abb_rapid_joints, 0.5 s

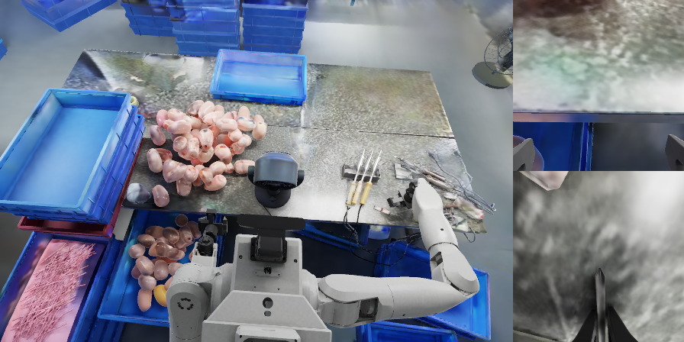R joints -41 -80 58 75 19 18 69, 515 -698 13, 3 -14 -99, 96 27 0, 8. L joints -39 4 3 -138 7 46 -2, 365 243 7, 80 0 -60, 1 -100 2, 89. Camera -94 35 1304, 50 2 -87, 7 -100 2
T_ROB_R: MoveAbsJ [-41.3,-79.5,57.8,74.8,18.9,18.1,68.6], vmax, fine, tool0;
T_ROB_R: g_MoveTo 8.2;
T_ROB_L: MoveAbsJ [-38.6,3.9,2.9,-137.7,7.3,45.8,-1.9], vmax, fine, tool0;
T_ROB_L: g_MoveTo 88.7;

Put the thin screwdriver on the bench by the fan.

T_ROB_R: MoveAbsJ [-46.1,-82.9,53.7,85.0,14.2,11.6,80.6], vmax, fine, tool0;
T_ROB_R: g_MoveTo 0.0;
